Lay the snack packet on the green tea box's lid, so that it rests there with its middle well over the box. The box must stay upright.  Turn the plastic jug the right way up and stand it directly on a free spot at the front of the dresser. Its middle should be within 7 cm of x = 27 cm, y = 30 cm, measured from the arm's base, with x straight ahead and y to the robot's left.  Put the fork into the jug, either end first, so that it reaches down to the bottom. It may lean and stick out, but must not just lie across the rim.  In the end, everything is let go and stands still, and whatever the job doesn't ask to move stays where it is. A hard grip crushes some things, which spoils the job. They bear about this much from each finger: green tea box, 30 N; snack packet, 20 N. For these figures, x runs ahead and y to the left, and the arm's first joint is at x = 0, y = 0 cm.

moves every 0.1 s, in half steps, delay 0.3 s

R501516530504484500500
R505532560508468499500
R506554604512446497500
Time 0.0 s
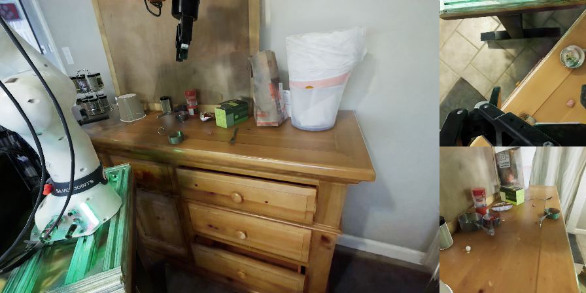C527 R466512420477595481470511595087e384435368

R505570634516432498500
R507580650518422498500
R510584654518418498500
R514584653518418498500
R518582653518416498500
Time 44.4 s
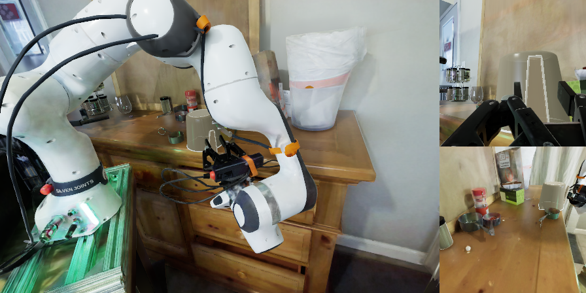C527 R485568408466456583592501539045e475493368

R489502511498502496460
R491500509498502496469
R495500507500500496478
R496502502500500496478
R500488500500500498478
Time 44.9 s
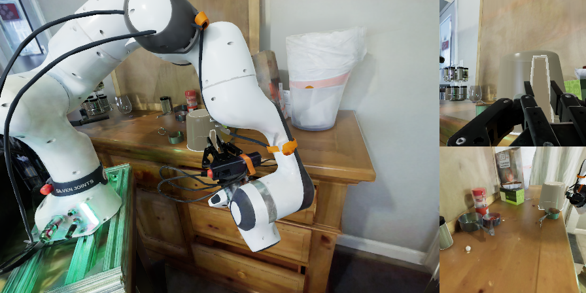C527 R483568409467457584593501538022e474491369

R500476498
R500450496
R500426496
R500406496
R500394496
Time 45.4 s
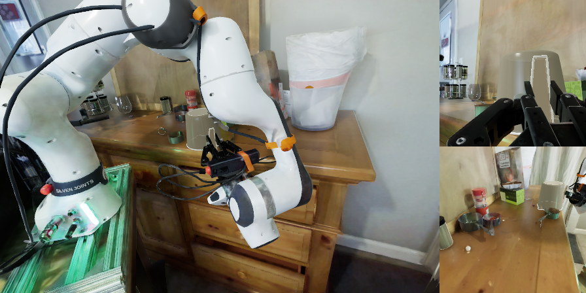C527 R483566410466458584593500537022e473487369

R499406494
R499422494501496506490
R497448492501496508490
R497470492501496508490
R497484492501496508490
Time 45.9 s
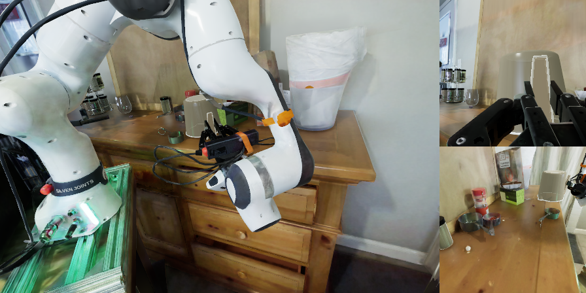C527 R483552410466460585593497536022e468477369

R499490492501496508490
R501492492501496508490
R503492492501496508490
R503492492503496506490
R503492492
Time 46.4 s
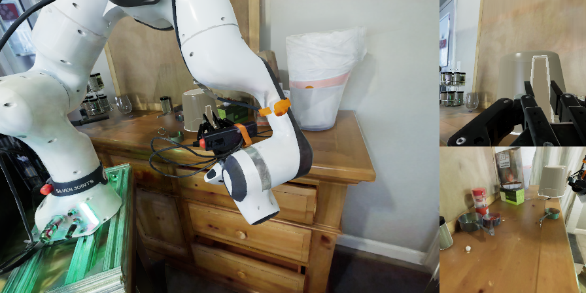C527 R483549410466459585593498536022e466473369

R503496494
R504500496
R502502496
R502504498
R502504498
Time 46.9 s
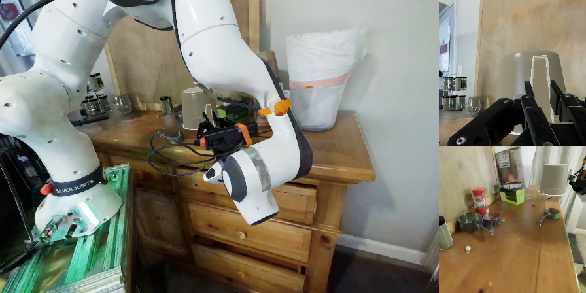C527 R483548410467458584593500537022e466473369

R502504498
R500504498
R498504498
R498504498
R498504498
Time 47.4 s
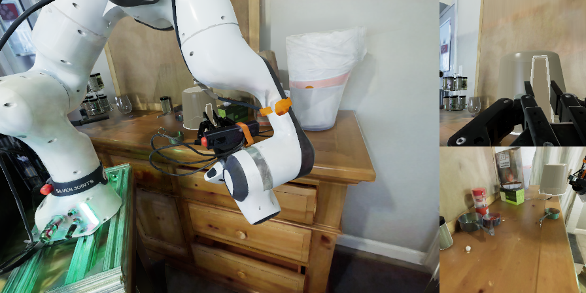C527 R483548410466458584593500537022e466473369

hold
hold
hold
hold
hold
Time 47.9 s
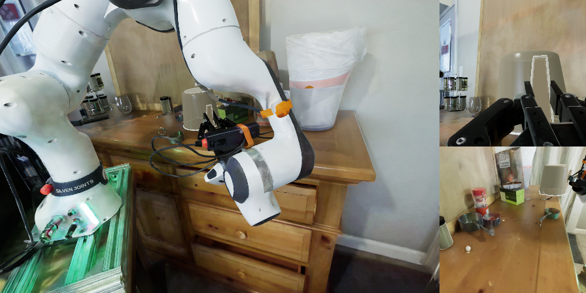C527 R483548409466457584593501537022e466474369

R495496511504502479490
R491496523507502459490
R483494540512500430490
R478494555516500410490
R475490565521498399490
R474488567524496395490
R471488566530496394490
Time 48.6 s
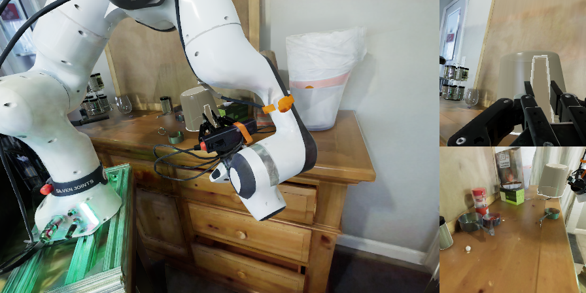C527 R482549412457461581590474536022e465472370

R471492564534496393490
R471496560540494395490
R470498558543494398490
R468500556547494400490
R468502556551492401490
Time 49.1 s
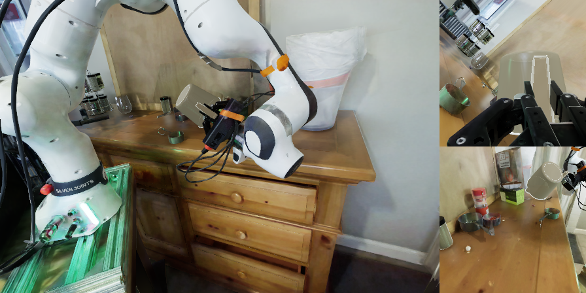C527 R478547424435480573553419526022e459465375

R464504555553492401490
R458504555555492403490
R454506554555492405490
R452506552557490405490
R449508550557490405490
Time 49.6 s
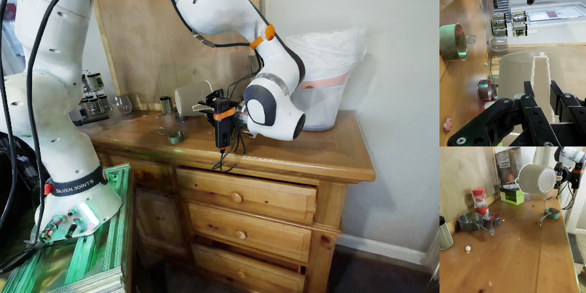C527 R475548434425501566495400495022e452457378

R449510550557490405490
R447512550555488405490
R447512550556488407490
R449510550552488411490
R453508550551490416490
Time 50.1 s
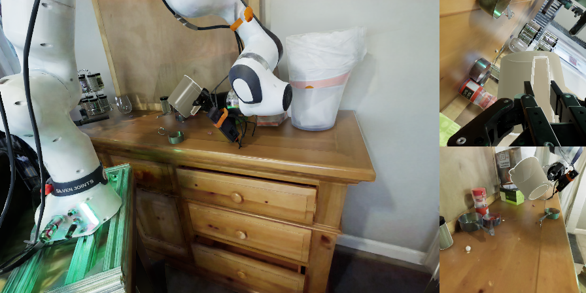C527 R469551444425520562445428458022e442450379

R459510545546490424490
R460512539540492429490
R467532530532494444490
R473548523525498455490
R480564514517502472490
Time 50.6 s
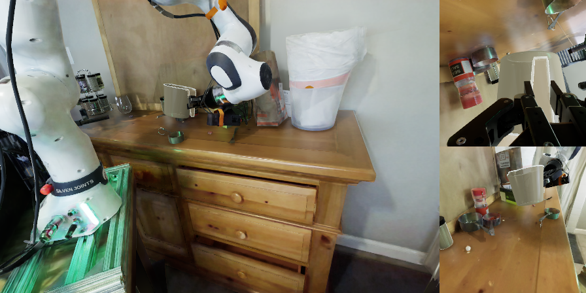C527 R463554453431537562428477434022e432443380

R487576510510506483490
R493570507507506491490
R497562508505506495490
R497546510504506496490
R499532512504506496490
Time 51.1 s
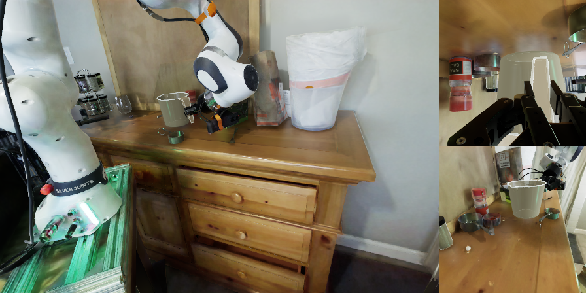C527 R460563454436543563429496430022e430443381

R504518514504506496490
R504510514504506496490
R504510514502506496490
R504510514502506496490
R504510514502506496490
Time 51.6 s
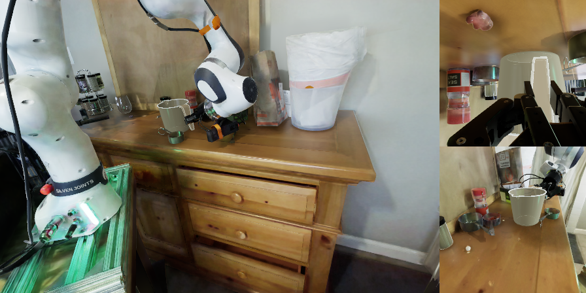C527 R459568454436543563429497430022e434445382

R501510510502506496490
R498508504502504498525
R496508498500502498525
R496506496500502500525
R496502496500500500516
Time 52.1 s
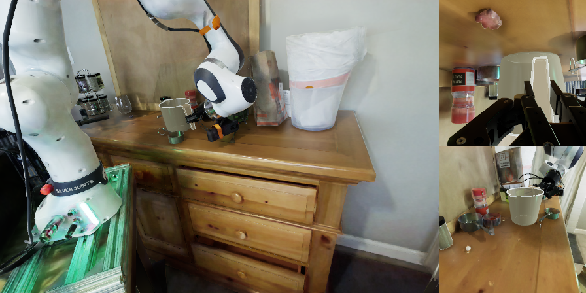C527 R460568456438543565427499431022e434445383

R498498498500500500506
R500496498
R500496498
R500496498
R500496498
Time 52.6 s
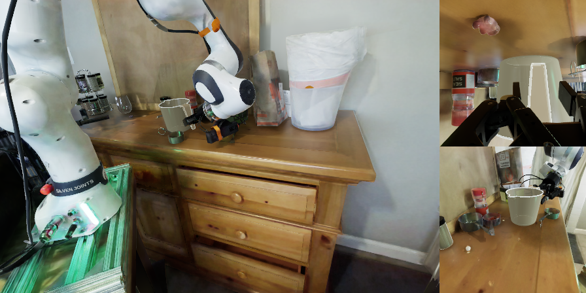C527 R459570456438543566427499432046e434445383

R500496498
R500496498
R500496498
R500496498
R500496498
R500496498
R500496498
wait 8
R511488489498504500500
R522476477494508499500
R542462461486520498488
R557450449479530496488
R572450441467546492491
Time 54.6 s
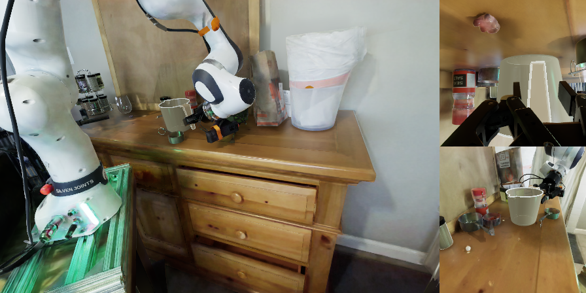C527 R461569455440544566426499433046e431443381

R581454436456558489500
R587460436448570486500
R587462436446576486500
R593472435444578484500
R597482432444580484500
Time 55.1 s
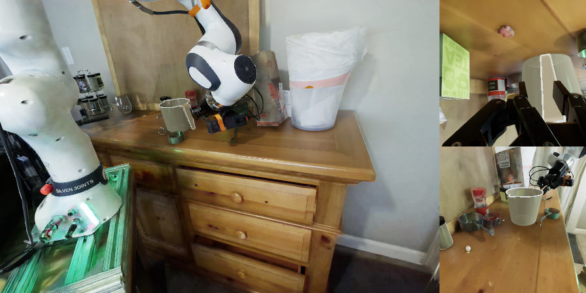C527 R476562446462560570410493458035e419438376

R593498437448572488500
R588508441454564489500
R566518458467546494500
R545522473477532497500
R526520485486518500500
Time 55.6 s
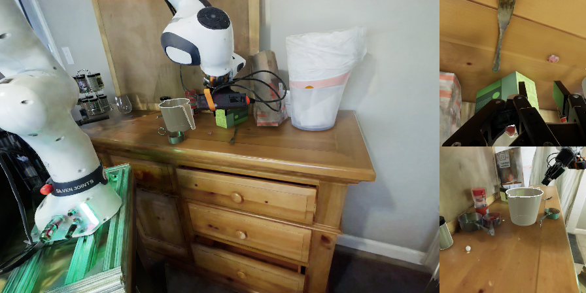C527 R495558433502583555400497507035e402435372

R517518490490510501500
R513516494492504501500
R514516496494502501500
R512514497
R512514497
